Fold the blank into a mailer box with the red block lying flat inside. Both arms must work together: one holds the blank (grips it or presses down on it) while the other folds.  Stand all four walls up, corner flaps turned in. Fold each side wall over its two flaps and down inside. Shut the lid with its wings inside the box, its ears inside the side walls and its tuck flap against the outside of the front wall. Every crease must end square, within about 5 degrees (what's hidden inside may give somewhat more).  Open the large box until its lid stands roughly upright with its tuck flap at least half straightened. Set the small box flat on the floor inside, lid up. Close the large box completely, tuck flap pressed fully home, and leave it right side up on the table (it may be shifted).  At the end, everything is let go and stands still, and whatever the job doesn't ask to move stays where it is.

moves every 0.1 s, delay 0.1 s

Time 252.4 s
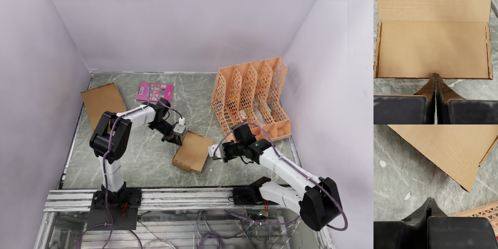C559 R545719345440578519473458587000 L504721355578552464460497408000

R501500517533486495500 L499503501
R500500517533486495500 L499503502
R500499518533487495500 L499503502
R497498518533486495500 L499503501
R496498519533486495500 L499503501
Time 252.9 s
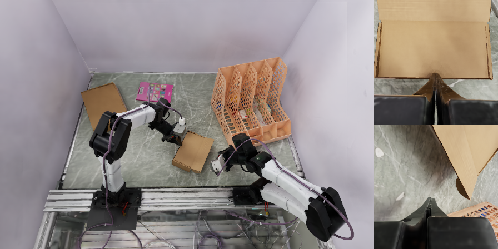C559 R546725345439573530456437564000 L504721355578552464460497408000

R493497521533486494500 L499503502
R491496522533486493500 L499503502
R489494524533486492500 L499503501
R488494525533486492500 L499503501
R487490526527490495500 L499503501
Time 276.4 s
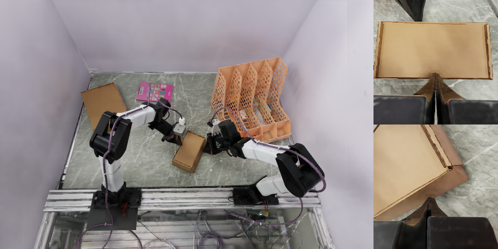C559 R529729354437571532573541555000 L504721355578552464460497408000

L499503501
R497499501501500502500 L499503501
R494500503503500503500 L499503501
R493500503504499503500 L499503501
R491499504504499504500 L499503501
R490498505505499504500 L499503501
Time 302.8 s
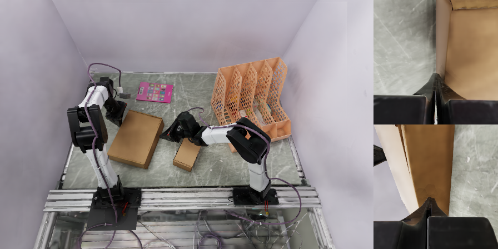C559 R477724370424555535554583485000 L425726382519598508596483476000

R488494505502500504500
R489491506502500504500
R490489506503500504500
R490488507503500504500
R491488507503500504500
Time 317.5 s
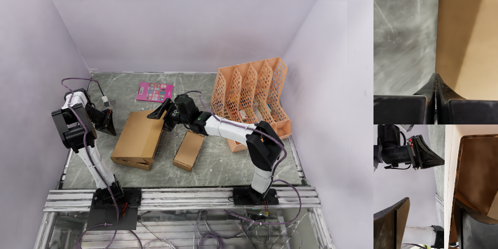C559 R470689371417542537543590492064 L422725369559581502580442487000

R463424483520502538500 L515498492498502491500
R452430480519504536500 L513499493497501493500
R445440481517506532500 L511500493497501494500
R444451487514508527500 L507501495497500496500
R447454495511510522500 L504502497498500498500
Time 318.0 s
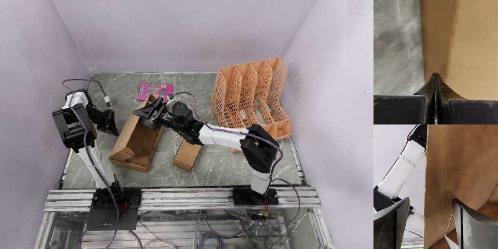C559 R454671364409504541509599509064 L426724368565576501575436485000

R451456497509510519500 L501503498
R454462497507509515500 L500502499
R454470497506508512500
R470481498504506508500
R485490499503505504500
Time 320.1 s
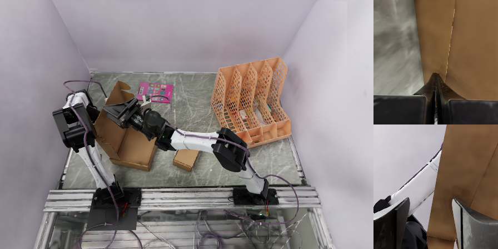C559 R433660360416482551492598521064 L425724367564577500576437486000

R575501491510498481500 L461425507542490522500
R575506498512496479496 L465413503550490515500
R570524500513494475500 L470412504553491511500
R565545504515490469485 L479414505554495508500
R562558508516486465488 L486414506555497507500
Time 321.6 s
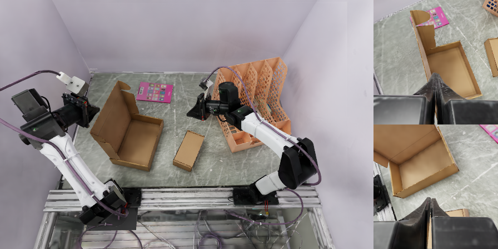C559 R507680375412537528543541581003 L429646354542538583588504454000

R529565501506477478500 L567527465502524527500
R521572502503478480500 L551547474503520534500
R516571502502478482500 L537560487507516539500
R514565505502479484500 L530561501511511541500
R510544501501484490500 L528556508517509540500
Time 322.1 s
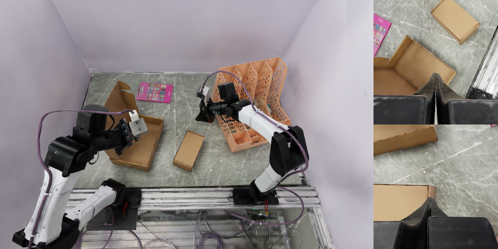C559 R518701380420558515528514595000 L468663331565562544537526411000

R508527496498490495500 L532551511519510538500
R506513491496494498500 L535548513517505530500
R505509491495496499500 L538546511513502522500
R504508491493498500500 L539544508511500515500
R504509491493499500500 L542541505508500511500
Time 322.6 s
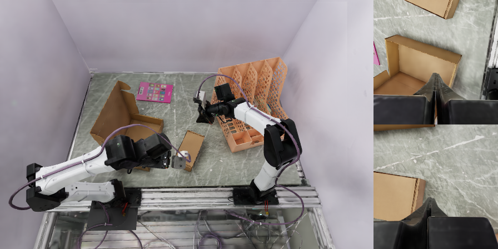C559 R519708382423563511519507598000 L480687327538586536496540408000

R503508491493499500500 L545539502507502509500
R502508493494499500500 L547542500505502509500
R501506494495499500500 L546545498505503510500
R501503497 L546547497504504510500
L535528500504502504500
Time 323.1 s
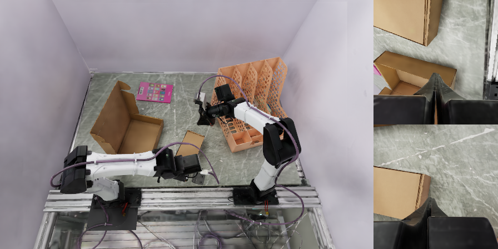C559 R520710380423564505518513598000 L494710324514593534476536410000

R499498501 L527508505505500497500
R499498502 L520489508505499491500
R499498502 L518484509505498490500
R499498502 L514486508505498491500
L512487507505498492500
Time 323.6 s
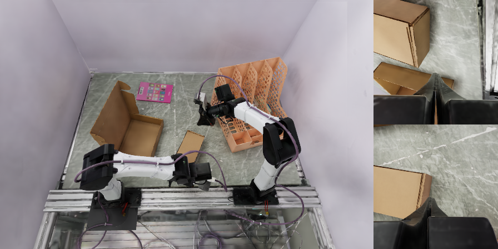C559 R520710380423564505518514597000 L499717323508594533471534410000

L510489506504499493500
L507491505503499494500
L505494503502499496500
L502497501
hold
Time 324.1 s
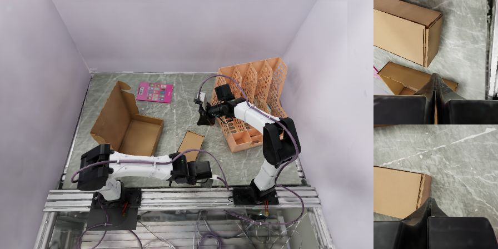C559 R520710380423564505517514598000 L502714325514592537475540412000

hold
L499502499
L499502499
L499502500
L499502499
L499502499
hold
hold
L499502500
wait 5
R500510499 L500511501
R500518497 L500520502
R500522496 L500523503499501501500
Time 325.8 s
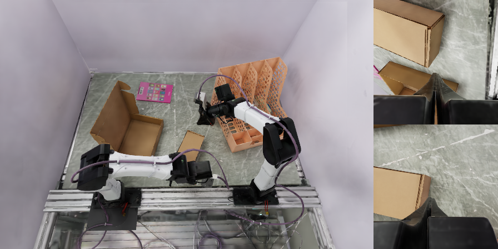C559 R520709381422563506517512598000 L503714325515591538476540412000

R502529492 L500525503
R502529490497501498500 L502520504
R502527490497501498500 L503518505
R501523490497501498500 L501517505
R501520490497501498500 L500514504
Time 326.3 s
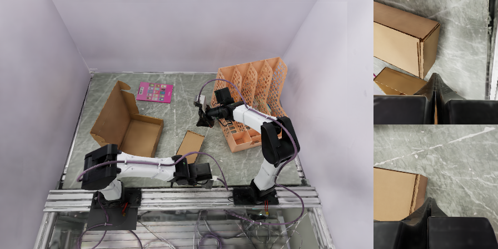C559 R519715381422562507517510598000 L503721326514592538475540412000

R500520488497501498500 L500512505
R500520485496500498500 L500511506
R499520483496500498500 L500512507
R499518484496500498500 L499512506
R500516486496501497500 L498510504
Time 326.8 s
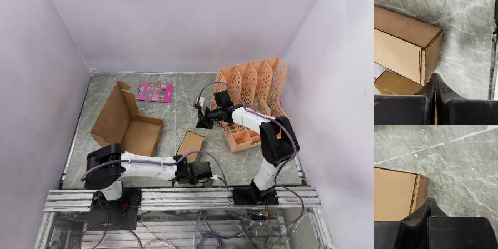C559 R519717379422562507517510598000 L504724327515591538476541412000

R501513488496501497500 L497508502
R502512490497501497500 L496507501
R503512490497501498500 L496506501
R503511490497501498500 L496505501
R502510490497501498500 L498503501
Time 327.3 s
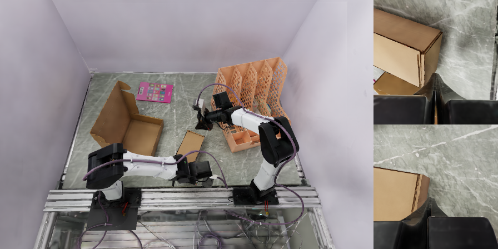C559 R519719378422562507518511598000 L504725328515592537475540412000

R501504494 L499502500
hold
hold
R501498501
R500498501
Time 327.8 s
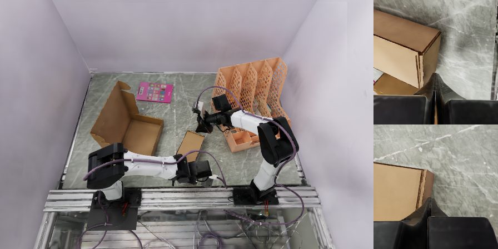C559 R519722376423564506519513597000 L504726328514592537474539412000

R500497501
R500498501
R500498500
R501498500
R501498500
R500498501
R500498501
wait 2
R499499498 L501500503
R498499495 L502500505
R497499493 L503500508
R496500491 L505499509
R496501493 L506497507
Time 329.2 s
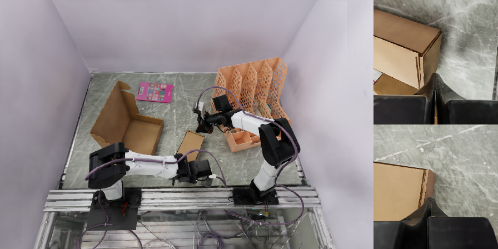C559 R519721375423563507519512597000 L503727329513592537474539411000

R497502496 L507496504
R498502498 L508495502
R498502498 L508495502501501497500
R498502498 L508495502
R498502498 L507495502
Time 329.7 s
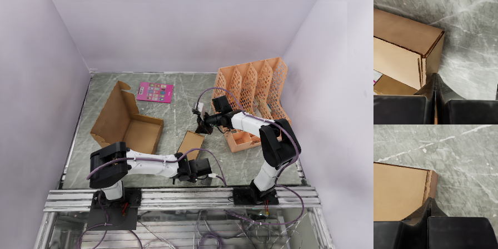C559 R519721374423563507519512598000 L503727330512592537473538412000

R498502498 L506495501
R499502498 L505496501
R500502499 L503497501
R500501498 L501498500
R500501498 L501498500
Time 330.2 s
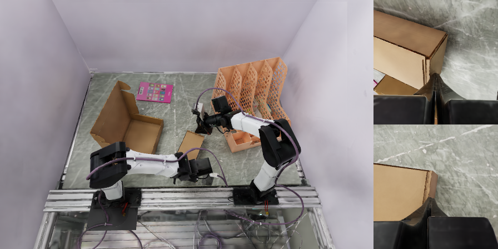C559 R518721374423563507519512598000 L505726331514592537474539412000

R500501498
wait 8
R499503497 L500499501
R498505495 L500499502
R497506494 L500499502
R497505494
R498503495
R498502495
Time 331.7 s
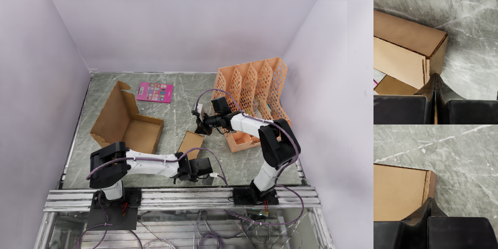C559 R518722374423563509519510598000 L505726331514592537474539412000

R498502494
R498502494497499500500
R498502495
R499502495
R499502495
R499502495 L501499502
R499502495 L501499502
R499502496 L501499502
R499501496 L501499502
R499501497 L501499502
R499501497 L501499502
R499501497 L501499502
R499501497 L501499502
R499501497 L501499502
R499501497 L501499502
R499501497 L501499502
R499501497 L501499502
R499501497 L501499501
R499501497 L501499501
R499496497 L501495501
R499492497 L501490502
R499484497 L501483501
R499476498 L502476502
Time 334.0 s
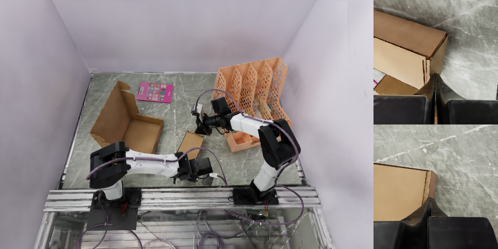C559 R518722373424564508519512597000 L504726330513592536473538412000

R498467500 L503470503
R498462499 L502469503
R499466498 L501478503
R499474498 L500488503
R499483498 L500496502
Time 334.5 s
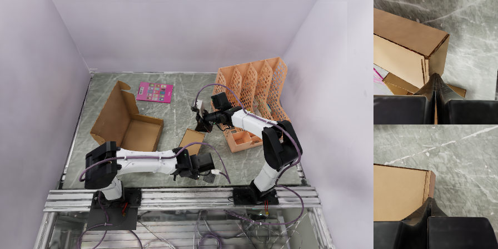C559 R518715374424565507520513597000 L505716330514592535473538412000

R499486498 L501498503
R498486499502499502500 L502498503
R498486500502499502500 L502498503
R498486500503499502500 L503498503
R498485501503499502500 L503498504
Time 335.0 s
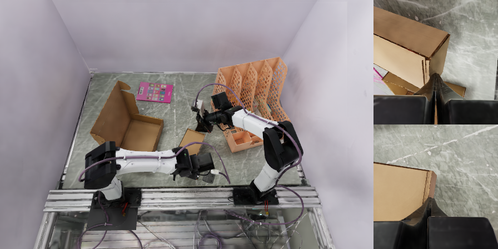C559 R518715373425565506520514597000 L504716330513593535473537411000

R498486501503499502500 L503498504
R498473501503499502500 L503486504
R498460501503499503500 L503474504
R493452502503499503500 L499466505
R489449502503499504500 L493465505
R478455502502499505500 L480471507502497500500
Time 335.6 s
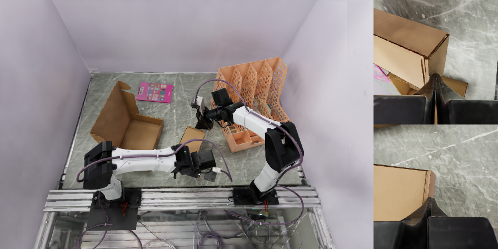C559 R517709374424565506520514597000 L505709330515592535474538411000

R469461503501500505500 L471476508501497502500
R459470506501500506500 L464484510501496502500
R454480508499501506500 L461490511501497502500
R462490507498501505500 L469497510501498502500
R459491507498501506500 L468504509502498503500
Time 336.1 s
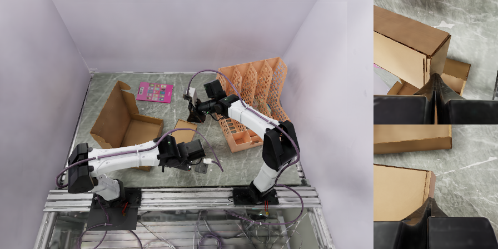C559 R507699376422562506518513598000 L495700332515592536479538410000

R455486510500501507500 L469508510502498503500
R452482511502500509500 L468510510501499503500
R448481512504500510500 L466508511501498502500
R447480513504500510500 L467508510
R448478513504500510500 L471509509501499501500
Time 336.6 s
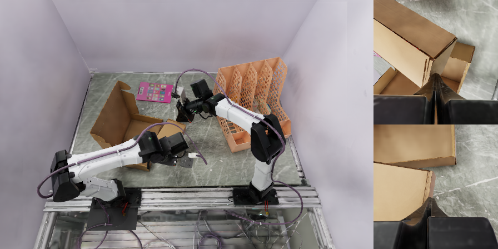C559 R494702378421561503520520596000 L480698335511592537483539409000

R444476514505499511500 L471510508
R444475514506500512500 L472511508499500501500
R446474514506499512500 L475512508
R446474514507499513500 L476513506498501501500
R448473514507499513500 L482515505498503501500
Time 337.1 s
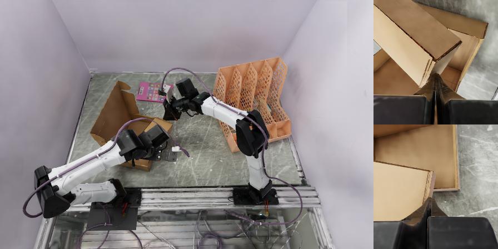C559 R477704381419559501520526595000 L462697340508591541491541409000

R452472514508500513500 L485516504497503500500
R461470512509500512500 L495516502496504500500
R466470512509500512500 L499516502496505499500
R468469512510500512500 L503518501496505499500
R467468512511499512500 L502519501496505498500
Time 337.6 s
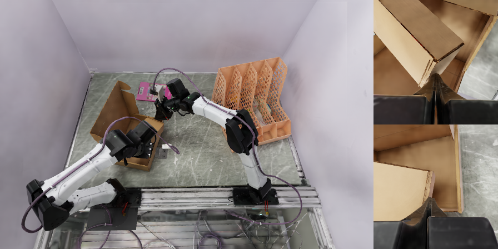C559 R468707383418557499520530593000 L453698341504591542492542410000

R468470512511499512500 L504517501496504497500
R472469512511499511500 L508515501497505496500
R474471513511500511500 L510517502497505496500
R475472513511500511500 L511519501497505496500
R476474512511500511500 L511520502496504496500
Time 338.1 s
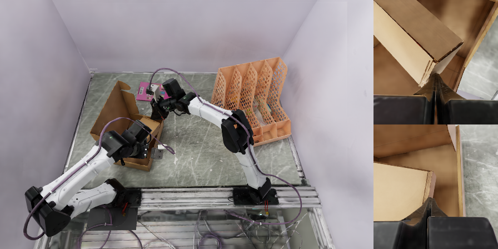C559 R463708383417555499519531593000 L448699341502591541492541409000

R476474513512500511500 L512519502497504495500
R478471513512499511500 L514517502497504495500
R479467513513500511500 L516515502497505495500
R480465513513500511500 L517513502497505495500
R481465513513500511500 L517513501497504495500
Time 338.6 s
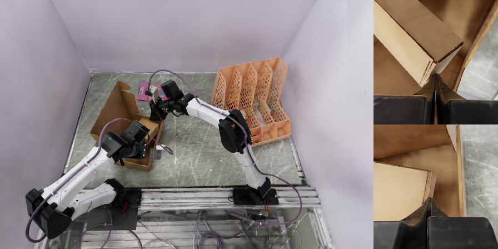C559 R462710383417555498519532593000 L447701342502591541492541409000

R481465513513500511500 L517513501497504495500
R481465512513500511500 L517513501497504495500
R482467511512500511500 L516511502498503495500
R486473508510499509500 L514506503500503495500
R490479505507499507500 L511502504501502496500
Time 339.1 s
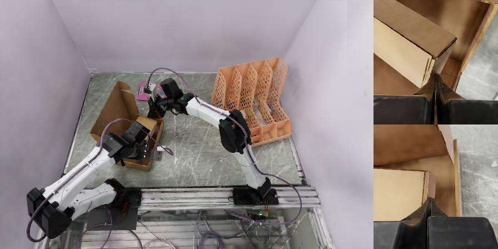C559 R459706385414551502518527595000 L448704341504592538491538408000

R494484503505499505500 L509499505502501497500
R495486501504499504500 L507498505503501498500
R496489501503499503500 L506497505503501498500
R497490500503499502500 L504497505503500498500
R497491499502499502500 L503497505503500499500
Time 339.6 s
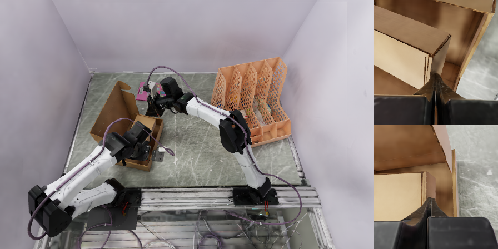C559 R457704386412548503517525595000 L450705341507593536490537408000

R498493499 L502497505
R498494498 L502497505
R498494498 L502497505
R499498497503497498500 L502501504
R499502496504494495500 L502505503
R499509494505492492500 L502511501
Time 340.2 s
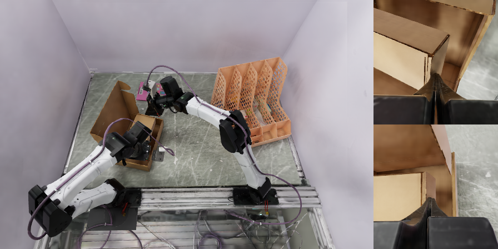C559 R457702387412547503516523596000 L451706341507593536490537408000

R501523493504491489500 L502514500
R506541492502491485500 L501515500503498499500
R510552494500491483500 L501516500503498499500
R513555495500492483500 L500516502503498499500
R513552495500493484500 L500517502503498500500
